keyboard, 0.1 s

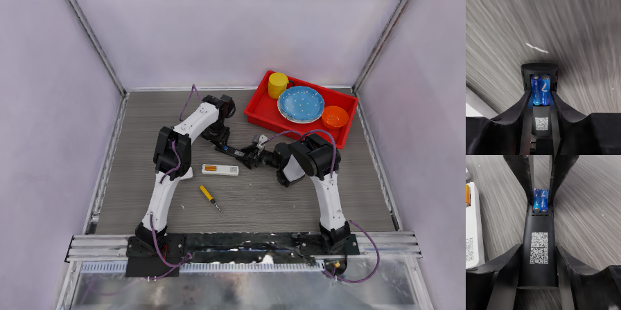R 18 937 534, -91 8 40, 40 0 92, 40. L -63 925 571, -13 99 5, 41 1 91, 19. Camera 953, -2 87 49, 100 2 0

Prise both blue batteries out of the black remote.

R> x15 L> d1 r5 w1 x8
